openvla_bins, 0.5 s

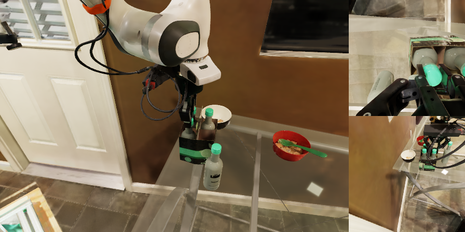R 42 15 667, 1 79 62, 26 -60 76, 26. Camera 585, -1 -79 -62

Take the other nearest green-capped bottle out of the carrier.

128 91 100 128 128 128 0
